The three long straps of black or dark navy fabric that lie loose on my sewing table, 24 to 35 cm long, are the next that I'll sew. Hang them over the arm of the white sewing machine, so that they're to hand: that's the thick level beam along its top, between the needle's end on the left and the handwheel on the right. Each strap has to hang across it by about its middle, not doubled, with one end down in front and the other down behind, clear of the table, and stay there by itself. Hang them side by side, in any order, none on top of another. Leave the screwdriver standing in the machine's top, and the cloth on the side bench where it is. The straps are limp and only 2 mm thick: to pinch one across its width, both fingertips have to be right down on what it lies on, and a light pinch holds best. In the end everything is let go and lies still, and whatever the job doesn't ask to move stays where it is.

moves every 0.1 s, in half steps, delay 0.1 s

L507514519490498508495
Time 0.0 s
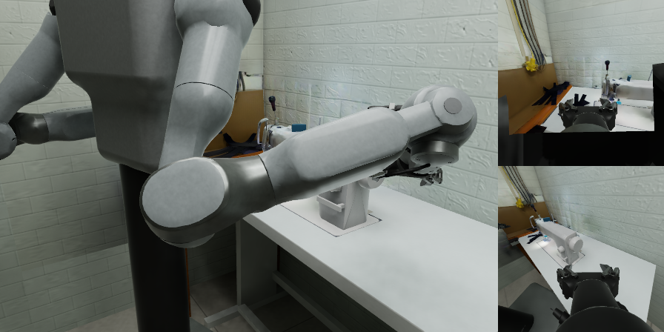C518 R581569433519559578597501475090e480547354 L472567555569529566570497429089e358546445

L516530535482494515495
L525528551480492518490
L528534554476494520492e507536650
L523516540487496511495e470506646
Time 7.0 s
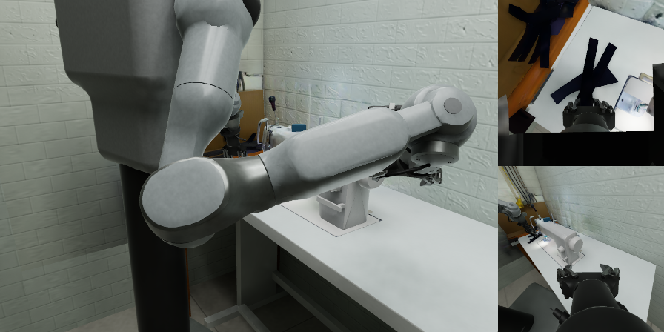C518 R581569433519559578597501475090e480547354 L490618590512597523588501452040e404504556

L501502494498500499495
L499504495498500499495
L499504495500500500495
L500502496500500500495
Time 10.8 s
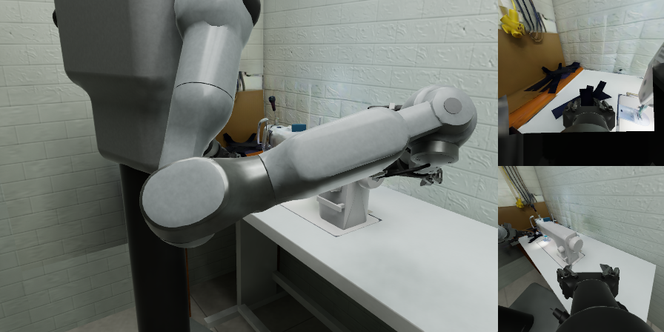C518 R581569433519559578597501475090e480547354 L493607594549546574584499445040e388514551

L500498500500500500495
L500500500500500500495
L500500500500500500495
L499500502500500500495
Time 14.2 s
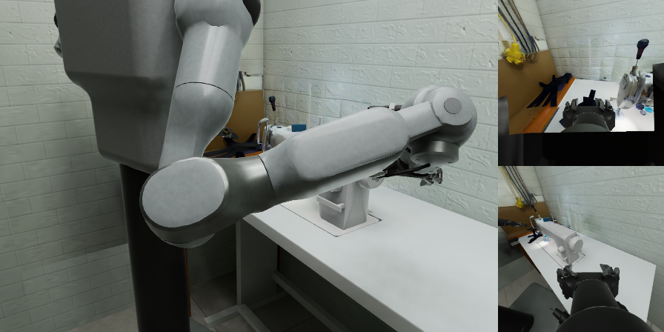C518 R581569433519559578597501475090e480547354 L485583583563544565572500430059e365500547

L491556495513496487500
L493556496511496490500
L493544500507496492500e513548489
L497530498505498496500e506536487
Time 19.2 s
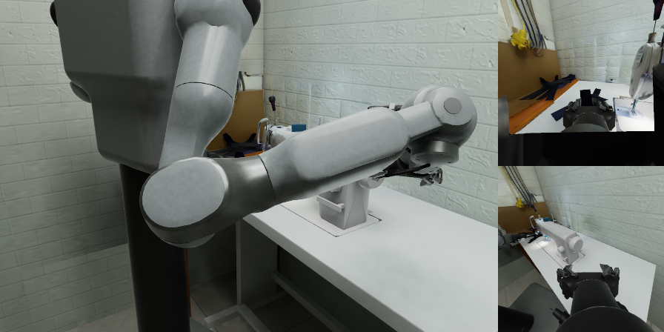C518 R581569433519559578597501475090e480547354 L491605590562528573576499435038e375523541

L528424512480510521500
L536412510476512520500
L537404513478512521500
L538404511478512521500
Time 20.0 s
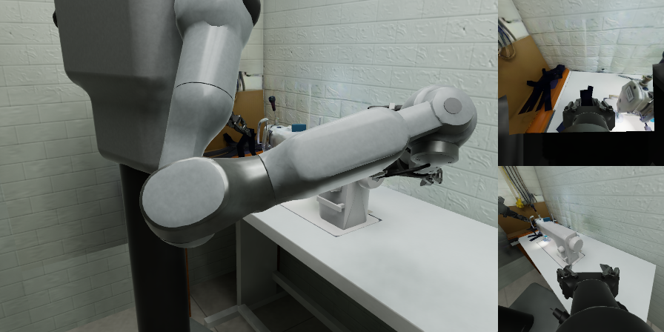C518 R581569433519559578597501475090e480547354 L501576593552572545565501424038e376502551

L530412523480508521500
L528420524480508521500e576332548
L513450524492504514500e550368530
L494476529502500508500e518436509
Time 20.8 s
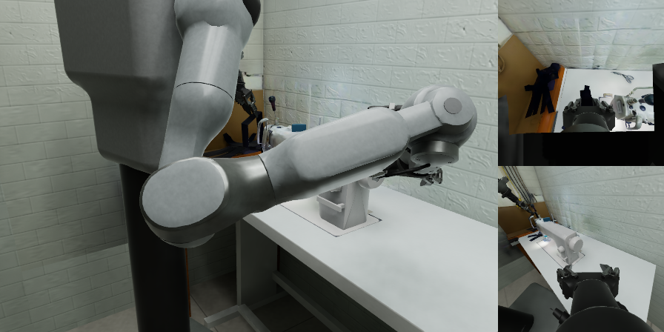C518 R581569433519559578597501475090e480547354 L506562596543584532560499420038e388482558

hold
hold
hold
hold
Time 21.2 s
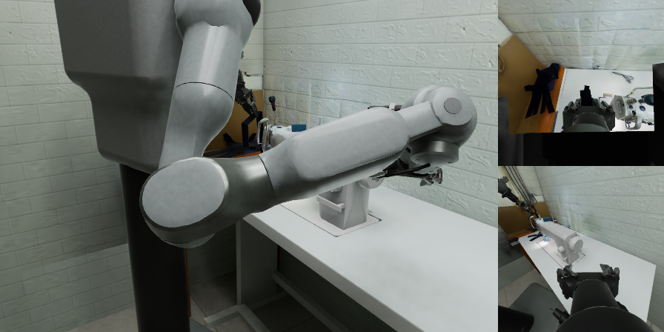C518 R581569433519559578597501475090e480547354 L506562596543584532560499420038e388481558

hold
hold
hold
hold
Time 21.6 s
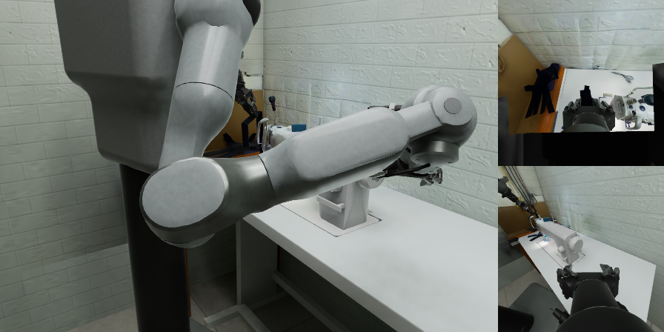C518 R581569433519559578597501475090e480547354 L506562596543584532560499420038e388481558

hold
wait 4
L511478505500504500500
L524458507500508500500
L541426518502514501500
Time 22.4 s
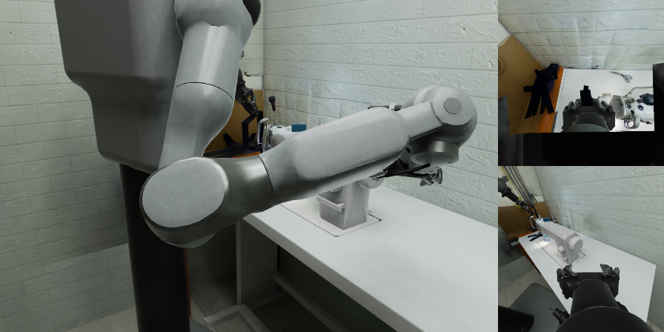C518 R581569433519559578597501475090e480547354 L508560596544584530558499419038e390476558

L546414521502518504500e570350489
L549400532506518506500e585338472
L546398535506518506500
L553400521506520506500
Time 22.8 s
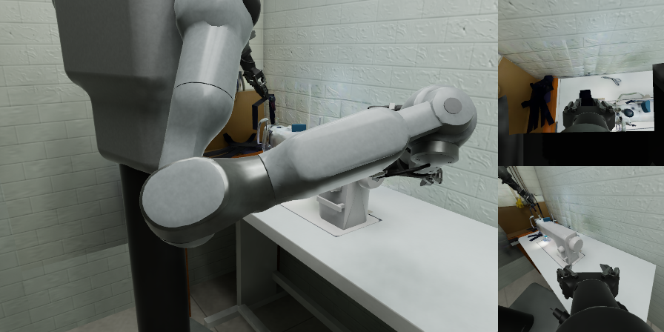C518 R581569433519559578597501475090e480547354 L520540597547586522544499410038e407448554

L560406506503522507500e605390435
L557430488504514505500e589418442
L546450486506502501500
L544468466
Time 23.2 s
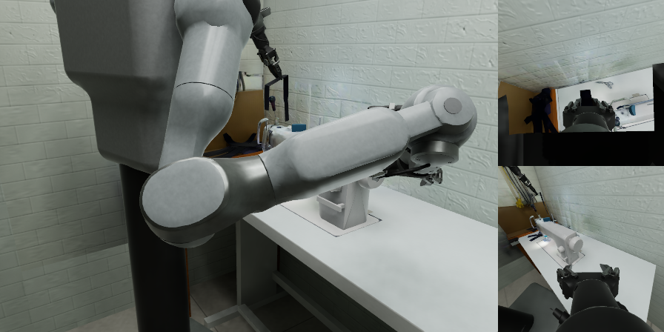C518 R581569433519559578597501475090e480547354 L531526595546587519534502406038e422432545

L530480474e540468466
L529486471502498501500e537470466
L531492460
L544492440502498501500
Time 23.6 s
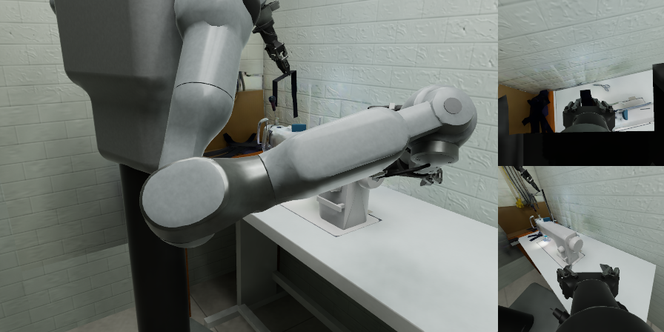C518 R581569433519559578597501475090e480547354 L539522587546587520536502407038e429426538

L528496458
L526498457
L533498450500496500500
L545496434
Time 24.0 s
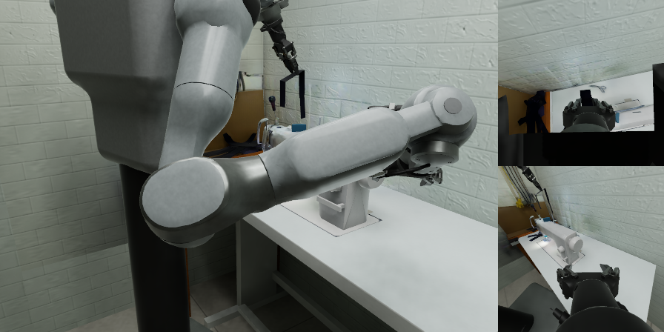C518 R581569433519559578597501475090e480547354 L545521578545587521538503408038e434424535

L529498457
L527498460500498500500
L533498450e513510501
L543498433e516516508
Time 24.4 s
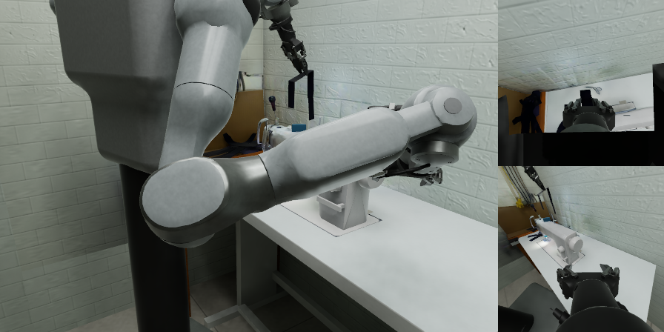C518 R581569433519559578597501475090e480547354 L550521570545587522539503408038e438423532

L529504452498500499500
L528504454498498499500
L535502446e519522507
L543500433500498500500e522532513
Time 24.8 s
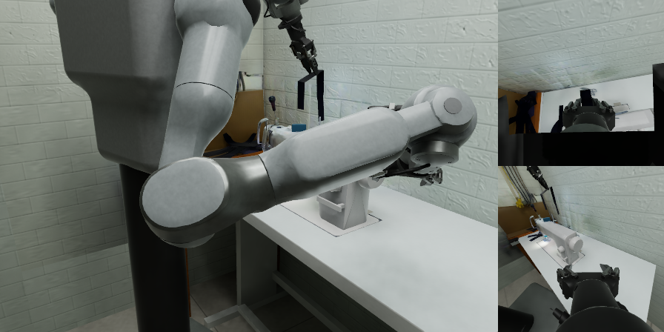C518 R581569433519559578597501475090e480547354 L558520558545586523540504409038e442425532

L529502452
L516510451
L508520444500496500500e508528517
L510526426e512538523
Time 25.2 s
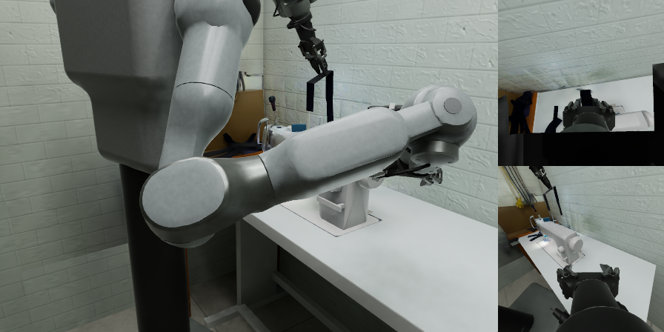C518 R581569433519559578597501475090e480547354 L562521550544586524543503410038e444428533

L490538431
L466546451497498501500
L456548461e476542544
L456544464e474556550
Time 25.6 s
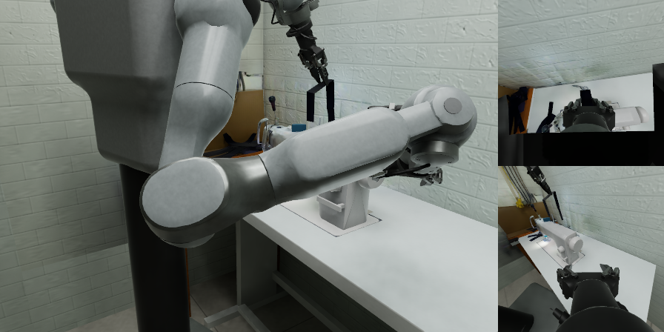C518 R581569433519559578597501475090e480547354 L559527540544586525544503410038e444433537

L459544456493500503500
L457538460493500508500
L456532469495500509500e483540527
L456528473e477550535
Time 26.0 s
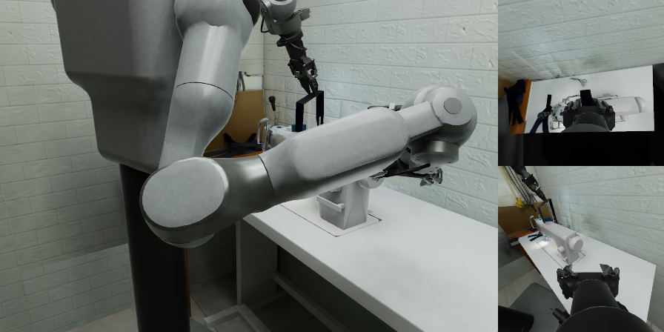C518 R581569433519559578597501475090e480547354 L550535533541588523544503410038e440440543

L456530464
L471534471501502494500
L485540486506502490500e483550527
L487550490505502489500e487564529
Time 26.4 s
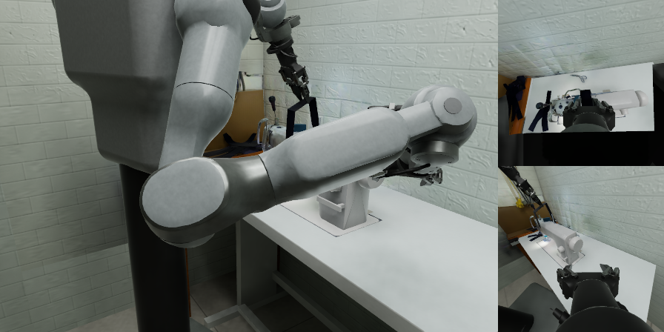C518 R581569433519559578597501475090e480547354 L544541529544586525544504410038e435448549

L493550489503500488500
L496548491505500489500
L495550492506502490500
L494552494506500490500e496556514
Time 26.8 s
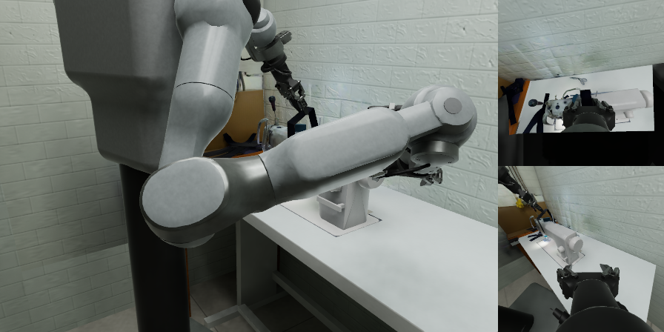C518 R581569433519559578597501475090e480547354 L544548529551581528544503410038e434457552

L494550494505500489500e495562516
L494534491
L494528494500500496500
L499526497504500493500
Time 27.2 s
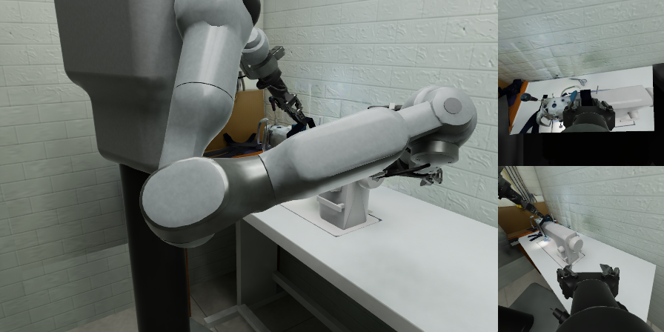C518 R581569433519559578597501475090e480547354 L544556529557576531544503411038e434465555

L493534496503500495500
L494522494e497528505
L496518495502500497500e497528505
L498516499
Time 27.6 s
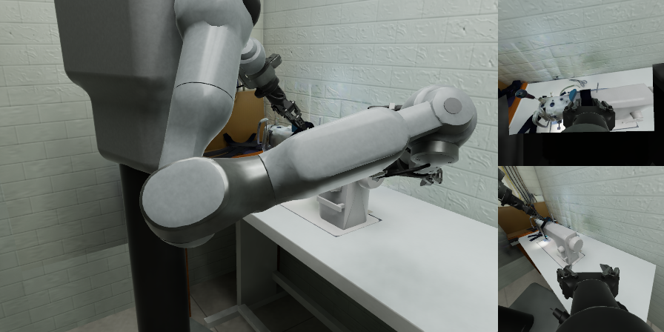C518 R581569433519559578597501475090e480547354 L544560528560573533544504410038e434469555

L497520498500500496500
L498518499
L495522497502498497500
L497518498
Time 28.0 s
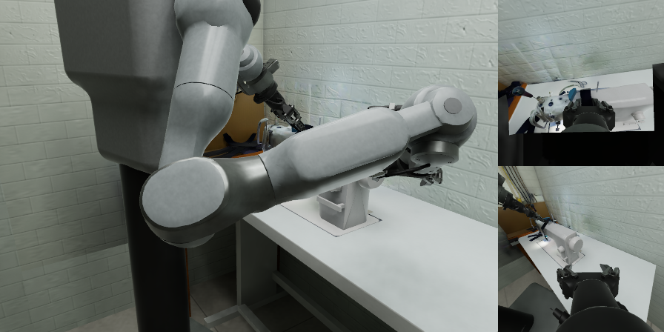C518 R581569433519559578597501475090e480547354 L544562529563570534545504411038e433472555

L495514497e496520502
L495510497e493516503
L497508498
L496506500
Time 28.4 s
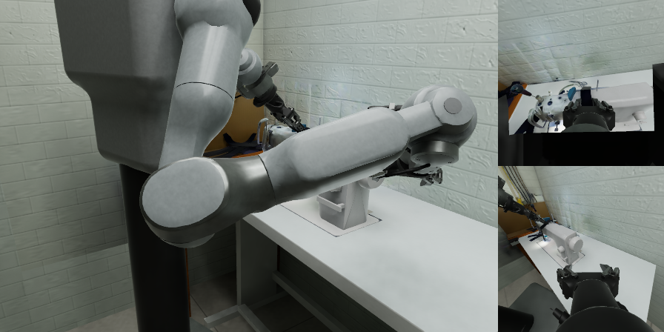C518 R581569433519559578597501475090e480547354 L544564528563569535545504411037e434475556

L496506500
L496506500
L497504501
L497504501
L492502498503500495500
L490498497507500488500
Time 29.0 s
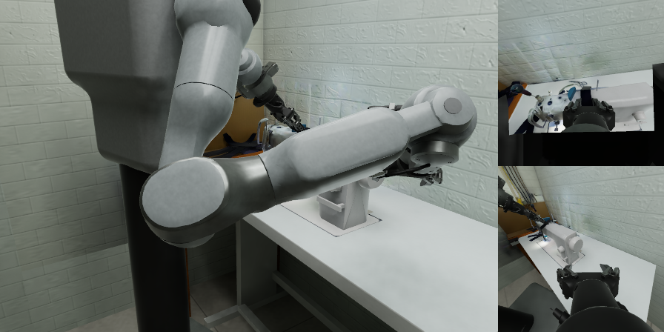C518 R581569433519559578597501475090e480547354 L544563528564568535545504411037e433475556

L488498493508500486500
L492498490507502488500
L495498492504502493514
L498498496501500498514e496510502
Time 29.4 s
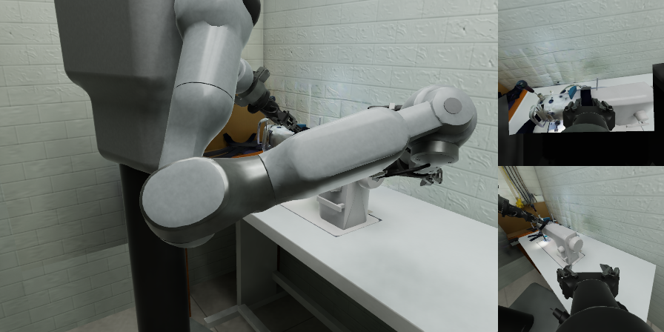C518 R581569433519559578597501475090e480547354 L542563528569561539545505411039e432477556

L501498498500500500510e497508501
L502498497
L503498499
L503498499
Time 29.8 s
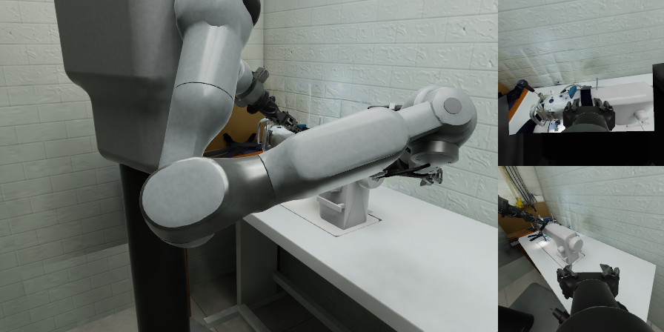C518 R581569433519559578597501475090e480547354 L542563527569561539545505411050e431477556

L503498499
L492478493
L481458489
L463440487
L447438487499502502500
L435460488495504509500e431478514
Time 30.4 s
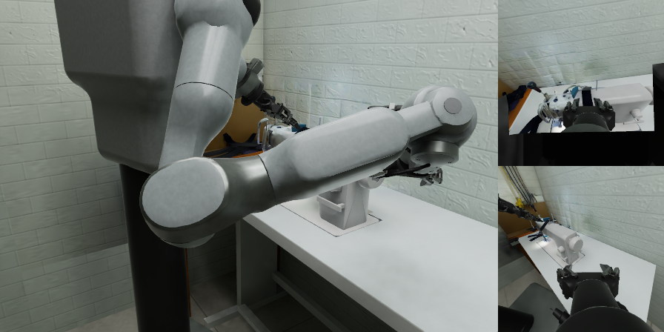C518 R581569433519559578597501475090e480547354 L534555525568562538545505411050e425474558

L432476496494506510500e424488513
L430486500493504512500
L434492512493504512500
L439498524494506510500
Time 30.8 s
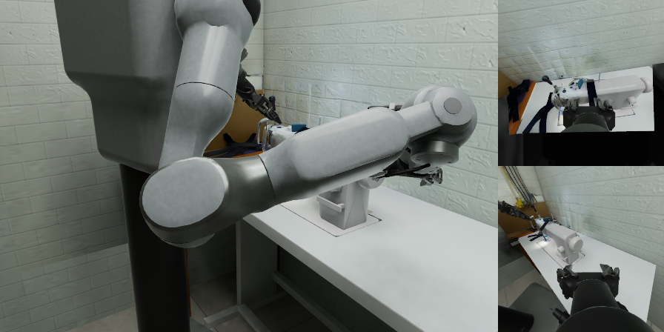C518 R581569433519559578597501475090e480547354 L520553525563570532541504409050e410470559

L435506533493504512500
L445514541494502513500e414504495
L454516552494502513500e424510494
L459522557493502512500
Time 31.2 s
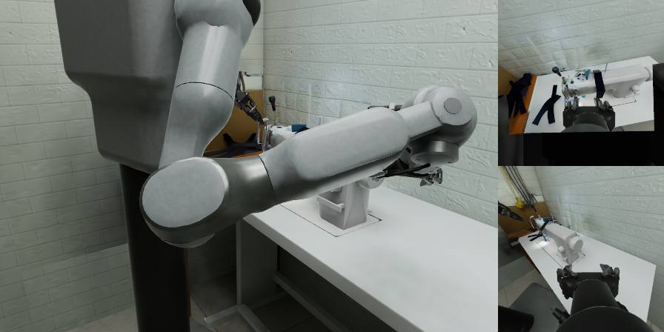C518 R581569433519559578597501475090e480547354 L509555532558577527538504408050e396469559

L478510540497500505500
L479512543497500505500
L470518550494504510500
L461524568495502511500
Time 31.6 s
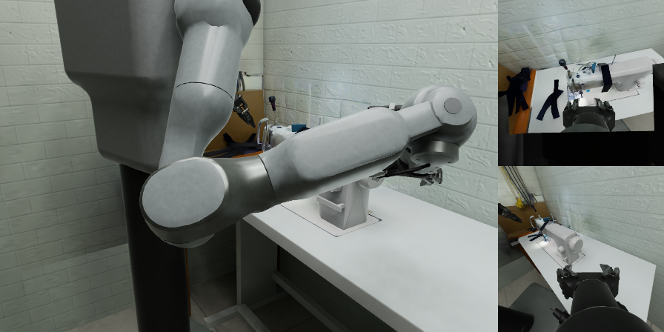C518 R581569433519559578597501475090e480547354 L501560541552583521535502406050e385469557

L480510544499500506500
L481516542498500508500e496478495
L479524550495504511500e499472497
L469532570496502514500
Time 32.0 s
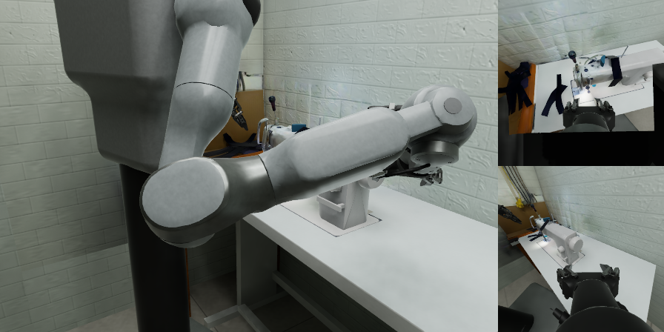C518 R581569433519559578597501475090e480547354 L497564548548586517533501406050e381468556

L483518548498500508500
L488522547499498506500
L489534549498500508500e528470503
L483546562495498511500e539466505
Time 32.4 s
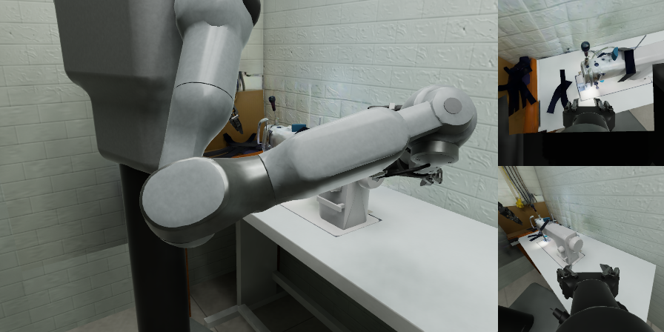C518 R581569433519559578597501475090e480547354 L493572558541590513532499405050e383466556

L490522548500498507500
L497526547501496505500
L503538546500496504500e545486506
L497552559499494506500e557486506
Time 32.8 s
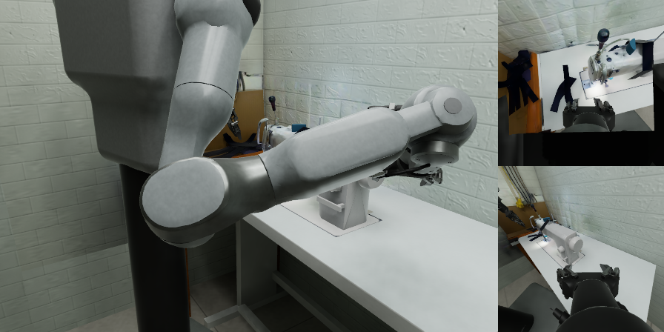C518 R581569433519559578597501475090e480547354 L492577565537592513533499406050e388463557

L496530542
L505530543500496504500
L512546542499498506500e560502506
L512556554499496506500e571504506
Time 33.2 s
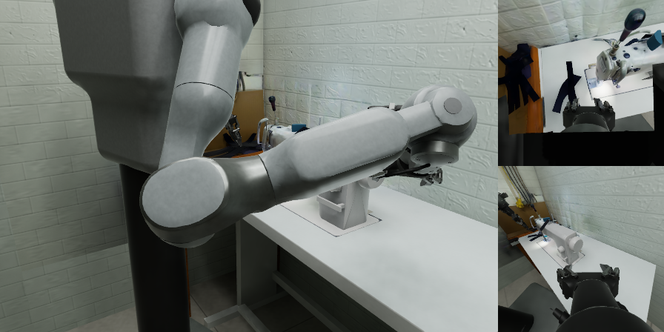C518 R581569433519559578597501475090e480547354 L492586573534593512536499407050e397462558

L505532538
L503534537502496504500
L513546541500496504500e558516500
L516556547499496506500e573524500
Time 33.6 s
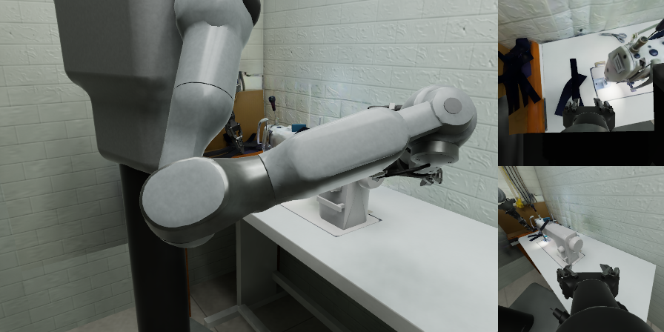C518 R581569433519559578597501475090e480547354 L494594580530595512538499407050e407463559

L506532541
L504530535501496503500
L509534531498496503500
L509534531e553518494
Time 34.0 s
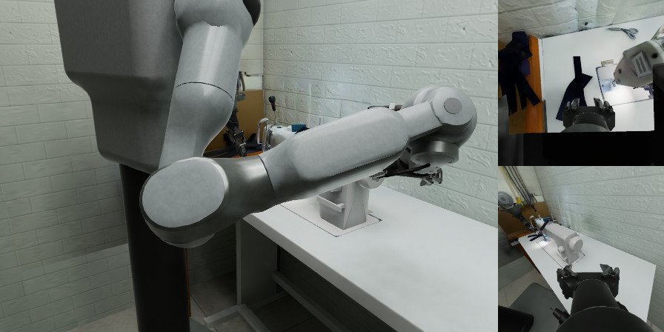C518 R581569433519559578597501475090e480547354 L496604588526596511540499408050e418468559

L510526530501498503500e549508492
L502520527
L504516521501498503500
L502514515
